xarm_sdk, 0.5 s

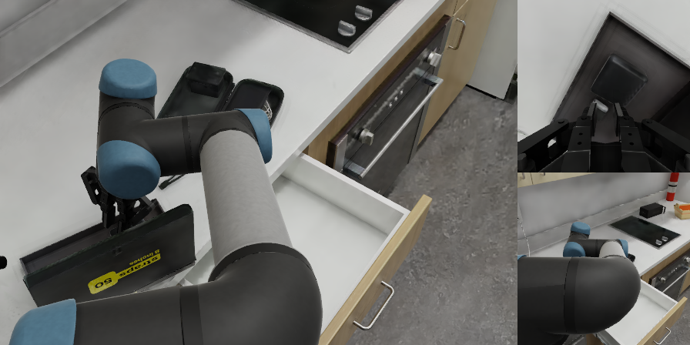R 502 259 82, -12 21 -97, -49 -86 -13, 20. Camera -118 38 952, 64 -1 -77, -2 -100 0
arm.set_servo_cartesian([502.4, 258.8, 82.3, -172.6, 11.9, -28.2])
arm.set_gripper_position(202)

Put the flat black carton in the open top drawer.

arm.set_servo_cartesian([518.4, 203.4, 74.6, -175.4, 1.9, 8.0])
